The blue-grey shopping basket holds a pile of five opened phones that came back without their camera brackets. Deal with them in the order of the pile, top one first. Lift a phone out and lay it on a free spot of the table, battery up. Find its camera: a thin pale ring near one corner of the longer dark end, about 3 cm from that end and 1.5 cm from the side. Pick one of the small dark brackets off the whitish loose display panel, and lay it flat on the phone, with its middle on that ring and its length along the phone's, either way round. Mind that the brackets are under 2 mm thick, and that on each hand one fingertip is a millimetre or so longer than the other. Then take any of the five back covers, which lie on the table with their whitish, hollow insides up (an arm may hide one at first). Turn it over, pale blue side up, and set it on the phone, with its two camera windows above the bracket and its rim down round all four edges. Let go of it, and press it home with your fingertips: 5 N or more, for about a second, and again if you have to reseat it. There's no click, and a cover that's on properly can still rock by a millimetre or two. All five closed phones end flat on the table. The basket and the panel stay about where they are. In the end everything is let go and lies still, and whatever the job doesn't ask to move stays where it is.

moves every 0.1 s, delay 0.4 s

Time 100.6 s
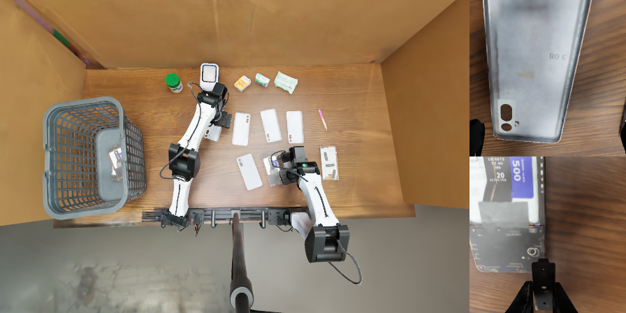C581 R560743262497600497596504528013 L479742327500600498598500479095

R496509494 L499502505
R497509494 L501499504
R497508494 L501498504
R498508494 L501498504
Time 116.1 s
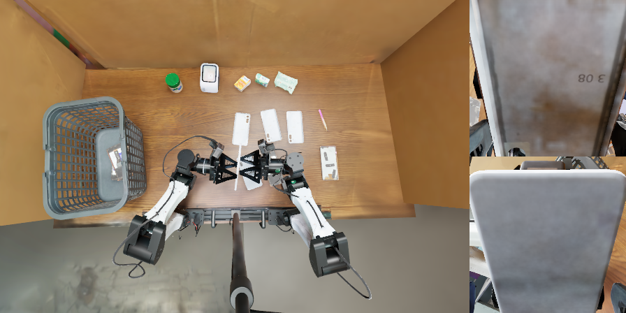C581 R505691270400503504504580560094 L504695266599502488494420440081

R499500503
R499500503
R499500503
R499500502
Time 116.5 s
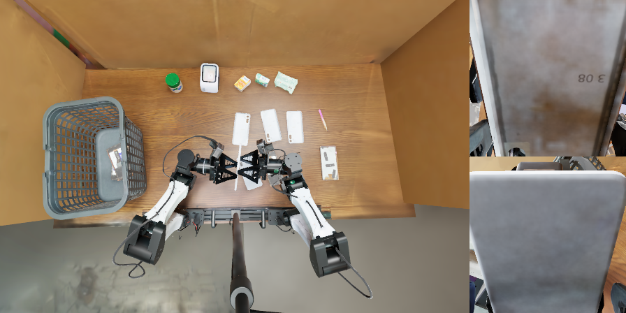C581 R504692270400503505506580560094 L504695266599502488494420440081

hold
hold
hold
hold
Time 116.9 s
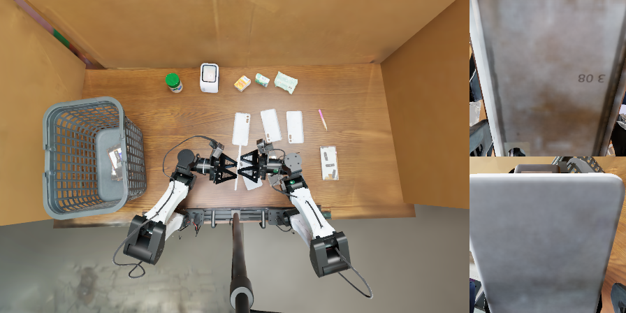C581 R504692271400503507507580560094 L504695266599502488494420440081

R500500500500500500495
R500500500500500500495
R500500500500500500492
R500500500500500500492
R500500500500500500492
